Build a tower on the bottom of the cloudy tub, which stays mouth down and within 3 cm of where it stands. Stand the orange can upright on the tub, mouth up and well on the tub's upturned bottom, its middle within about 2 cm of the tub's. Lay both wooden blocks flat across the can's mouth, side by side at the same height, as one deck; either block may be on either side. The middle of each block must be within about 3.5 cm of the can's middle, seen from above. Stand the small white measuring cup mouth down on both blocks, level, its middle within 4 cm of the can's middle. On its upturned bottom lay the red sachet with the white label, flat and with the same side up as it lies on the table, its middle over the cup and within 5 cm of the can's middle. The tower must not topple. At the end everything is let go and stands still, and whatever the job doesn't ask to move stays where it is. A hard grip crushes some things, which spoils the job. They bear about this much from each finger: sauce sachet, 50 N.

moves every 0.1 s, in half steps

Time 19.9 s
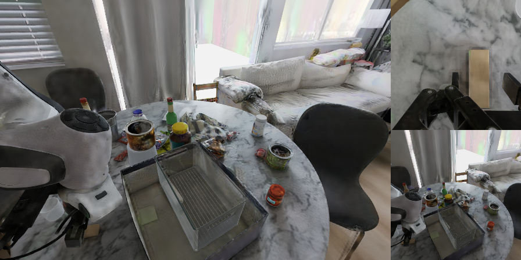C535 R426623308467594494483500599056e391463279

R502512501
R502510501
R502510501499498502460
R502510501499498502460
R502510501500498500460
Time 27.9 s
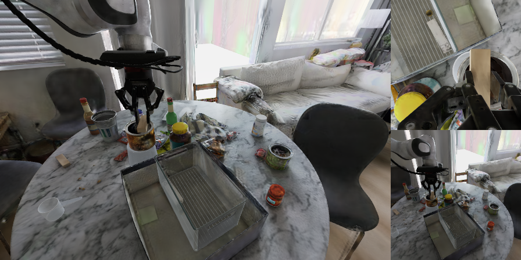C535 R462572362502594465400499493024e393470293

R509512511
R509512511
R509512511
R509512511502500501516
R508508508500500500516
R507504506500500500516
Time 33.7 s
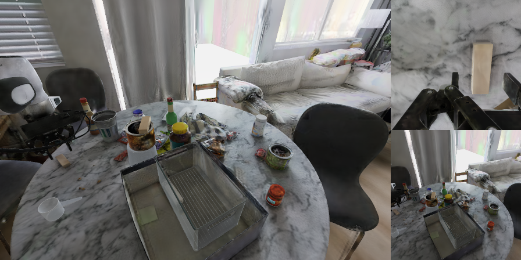C535 R374618376499600499435499424056e377467299

R499500489
R499498487
R503496490
R504494493
R505492495
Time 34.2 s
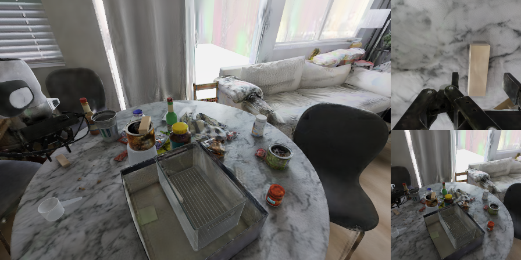C535 R374619375499600500436499423056e377467298

R504492499
R500492500
R498496499
hold
hold
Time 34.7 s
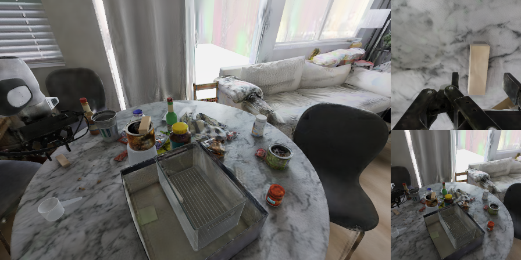C535 R374618375499600501436500423056e376466297

hold
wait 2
R498522499
R496542501
R498548501
R496550505
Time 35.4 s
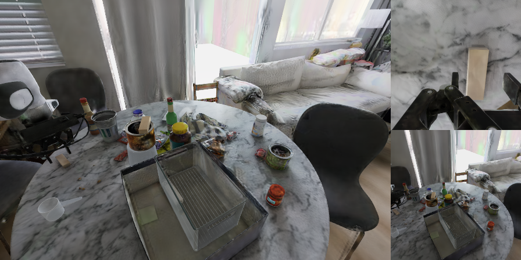C535 R374620374500600500437500422056e377467298

R496540507
R497528512
R498518514
R498514516
R498512516500504500460
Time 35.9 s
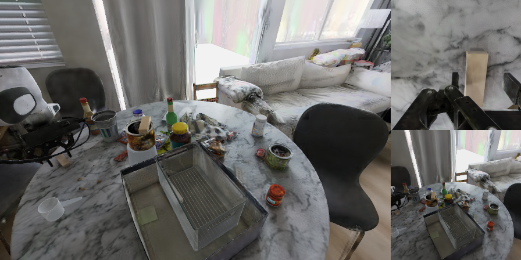C535 R374623373499600500437499422054e378469301

R498512516500504500460
R498512514500504500460
R499510510500502500460
R500508506500500500467
R501506502500500500475
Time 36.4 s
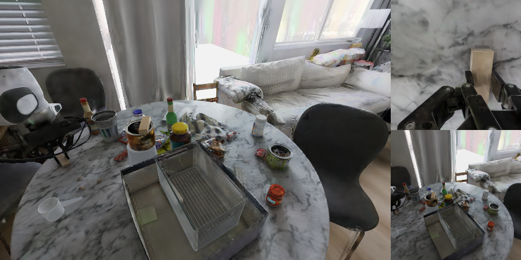C535 R373624375500600500436500423025e378470302

R501506498500500500475
R499506498500500500475
R499506496
R499506496
R499506496
R499506496
R499472496
R499440496
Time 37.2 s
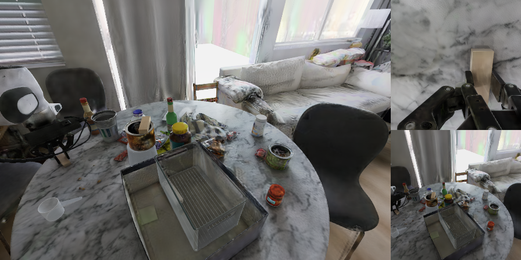C535 R374624375500600500436500423025e378470302

R516398494499510502490
R536358489498520501490
R561332482498526499490
R550364476497518497490
R550368468497518497490
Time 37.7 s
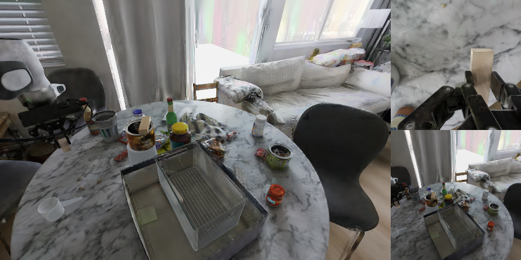C535 R381605378499600501426500433025e374462290

R556374464496522499490
R568368463498526501490
R587364464498528501490
R597364465498530501490
R605374465498530501490
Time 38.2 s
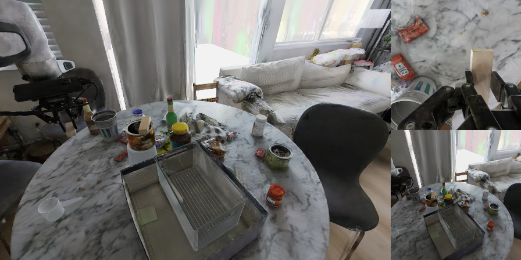C535 R395587375501600501415501447025e368457278

R609386466499530504490
R598410469499526504490
R585428472498524506490
R573440475498520506490
R543454481498514506490
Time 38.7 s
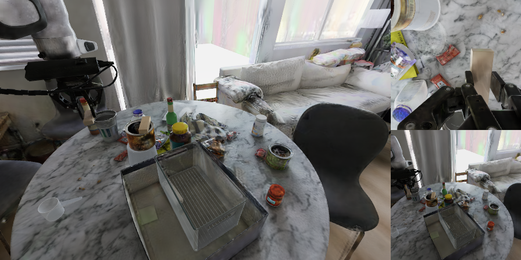C535 R419572371502600501406502465025e368456273

R545460481498514506490
R550464483498516506490
R565466481498520506490
R552472485498516506490
R556478484498516506490
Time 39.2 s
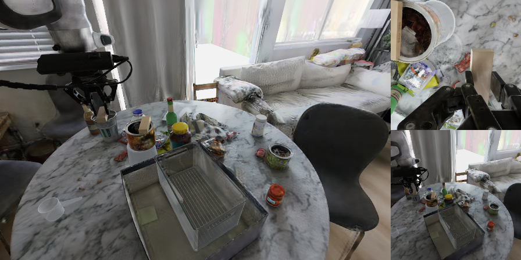C535 R431568368502600501403502474025e371456273

R560482485498516506490
R567482483496518505490
R554482486496514505490
R547486486496512505490
R539490488497510503490
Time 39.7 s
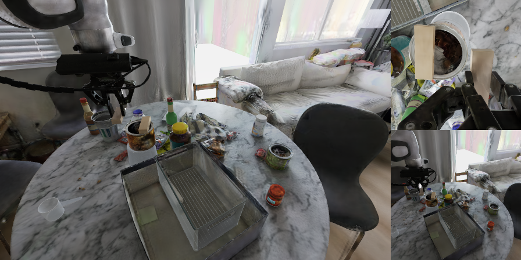C535 R445568366501600502401501485025e376458276

R533490486497510503490
R527490487497508503490
R520488489497506503490
R515486490497504503490
R511486491
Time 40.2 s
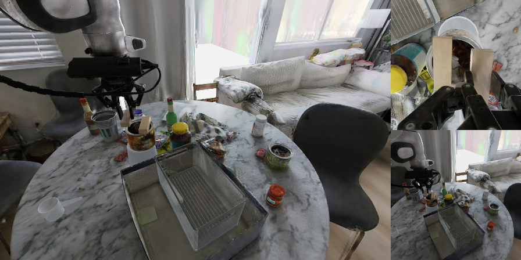C535 R451569364501600501400501490025e379459277

R511486491497504503490
R509486490
R509486490497504503490
R505484491
R498482493
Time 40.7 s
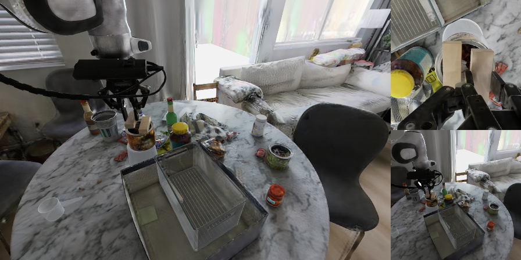C535 R454570363501600501400501493025e381459278

R493482494
R491480493
R491480493
R491480493
R491482495
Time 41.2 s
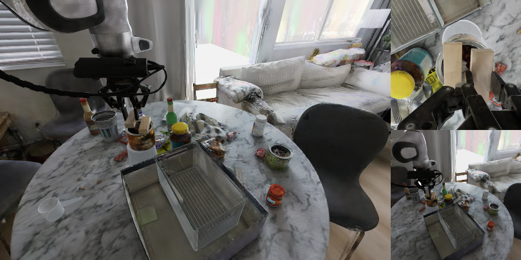C535 R454569363500600500400500493025e381459278

R493486496
R490490497
R493494496
R495496496
R495498496
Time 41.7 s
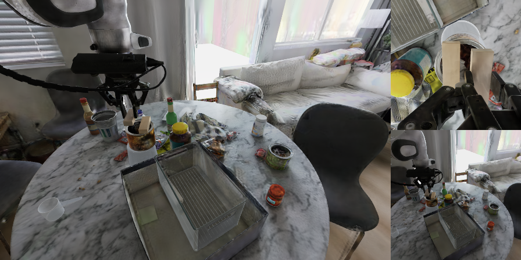C535 R454567363500600500400500493025e380459278

R497502497
R497504497
R497504497
R497504497
hold
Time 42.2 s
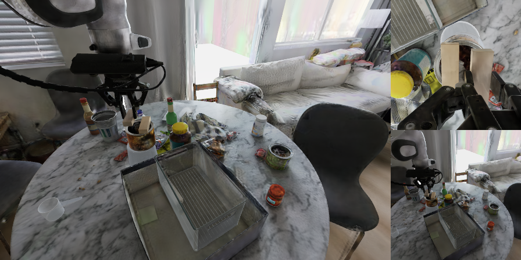C535 R453568362499600499400499493025e380459277

hold
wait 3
R501500504
R501500504
R499514504
R499526504
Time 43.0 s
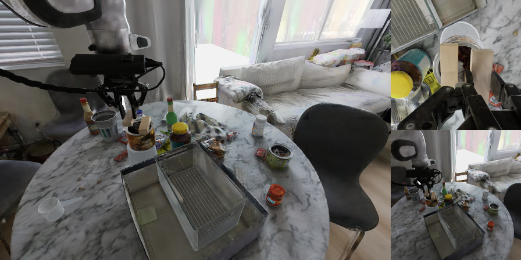C535 R453568362500600500400500493025e380459277

R498534501
R499538504
R501532504
R504528507
R504520509
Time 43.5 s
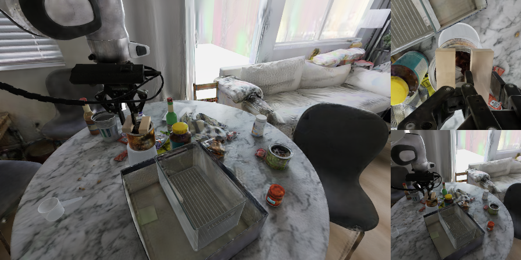C535 R452572361500600500400500493025e380459277

R506514510
R506510510
R506510510
R506510510
R506510510
R504510509500500500514
R504506507500500500507
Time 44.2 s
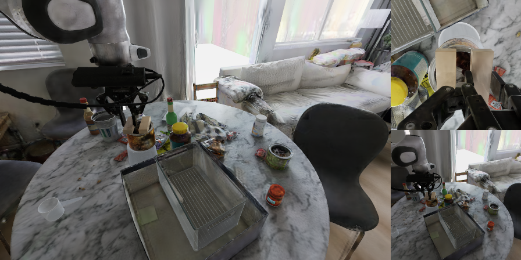C535 R452574362500600500400500493028e381459278

R504502507500500500507
R503498505
R503496505
R501498502
hold
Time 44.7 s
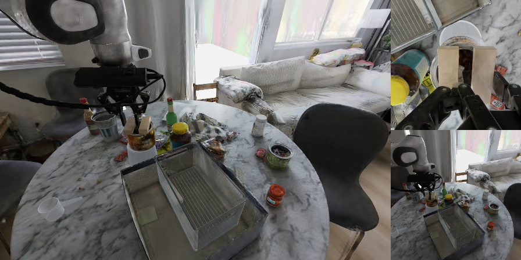C535 R453574362500600501400500493031e381459278

hold
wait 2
R499470496498498499500
R500440494497496497500
R482432474486486490540
R463436454478476482540
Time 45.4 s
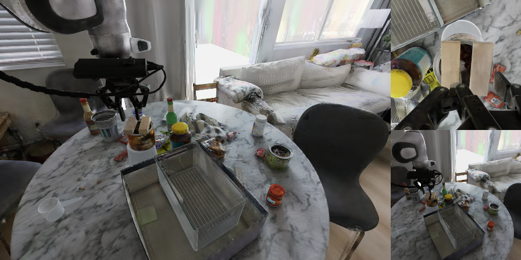C535 R453569363502600498401502489040e380459278

R440466440471468476540
R423496433470466473539
R434508438477476479530
R433522434477478479521
R438526433476476475511
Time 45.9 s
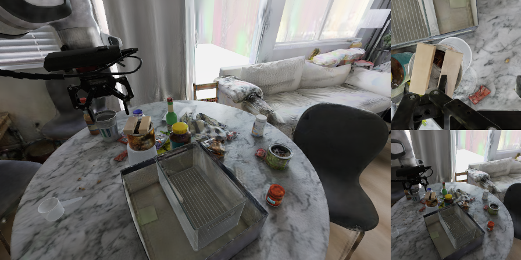C535 R442569357516597484406510469083e372457274

R452520441481482478500
R445526443482478476500
R441528442480474474500
R453522452486480477500
R447526450486478477500
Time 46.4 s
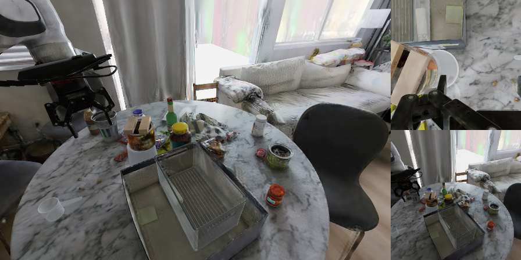C535 R432575350530592474413515453083e367456272

R446530448482474474500
R458522455487480478500
R451528453486476477500
R447532450482474474500
R460524456486478477500
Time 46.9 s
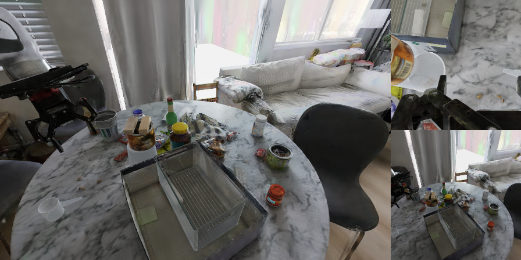C535 R422582345545584470424518438083e364456272

R453528452484476477500
R450530449480474474500
R463522454484480477500
R457530453482478476500
R455536452478474475500
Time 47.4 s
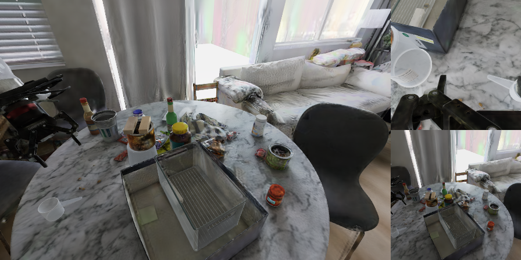C535 R412588339559575469437518424083e362456273

R466530459483480479500
R459538460481478478500
R455542459478474475500
R466534464483480479500
R461542462482478476500
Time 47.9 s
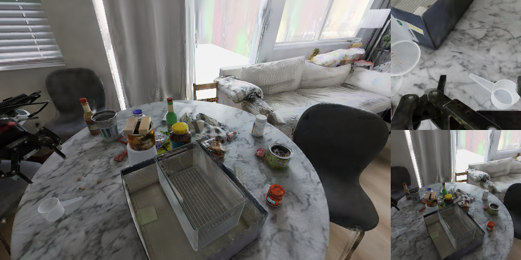C535 R403595333572563470452514414083e363458280

R459546462478474473500
R467536468483478479500
R463542469483478481500
R468540473483478481500
R470536475485478479500
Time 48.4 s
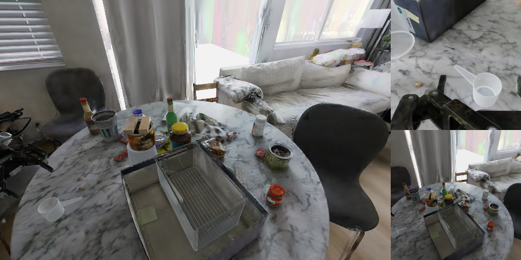C535 R395602328582551475466508406083e366463293

R478528483490484485500
R483526487492488485500
R489522493494488486500
R491520493493488488500
R493520494493490488500
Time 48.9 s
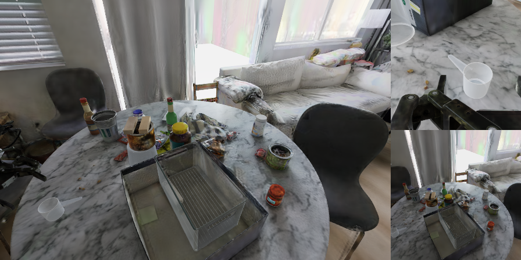C535 R391608325587544479475503403083e368469303

R496516493495492488500
R497514495497492489500
R499514496496492491500
R500514494496492491500
R504508495498492491500
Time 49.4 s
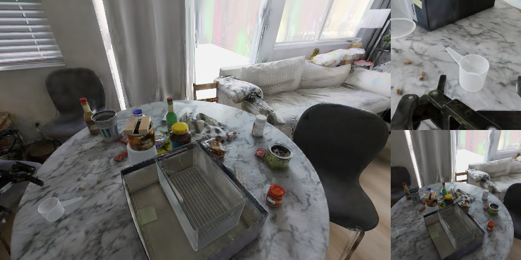C535 R388611324590540481479500402083e368474310

R507504498500494492500
R508500500502496492500
R510496501502498494500
R512494501502498494500
R512494501502498494500
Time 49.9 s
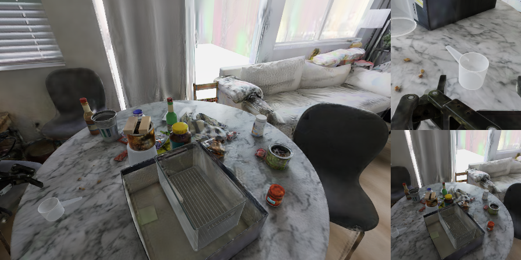C535 R388612324591538482481499402083e368475311

R510494501
R504498499
R502498499
hold
hold
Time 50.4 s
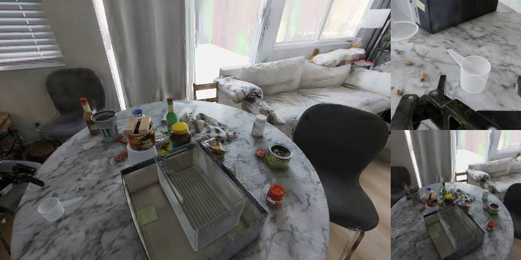C535 R389611324591537483481500402083e368476312

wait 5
R516514496
R529530493
R544548491
R549562487
R543562487
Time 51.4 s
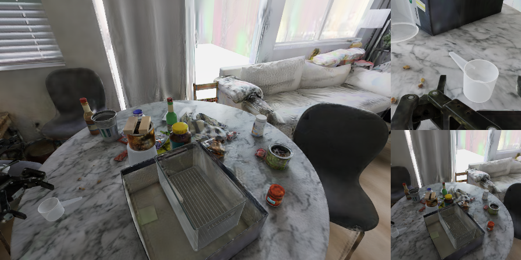C535 R396615323593535484483501401083e370479315

R532558488500504506500
R521546493500504506500
R511536499500504506500
R503526503500504506500
R499520504502504507500
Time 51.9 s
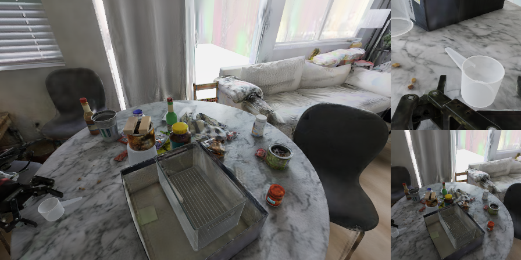C535 R401620322593534484483500401083e372483318

R497518503502504507460
R497516503502504507460
R495516503500504506460
R495514503500504506460
R498512501500504506460
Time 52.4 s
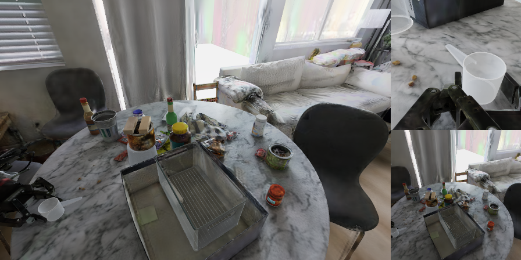C535 R401622322592536484482501402048e373483319

R500508500499504504460
R498508499499502504460
R496508499499502504460
R494506498499500504460
R494506498
R494506498
R494506498
R494506498
R496478501501500502490
R498450501504500501490
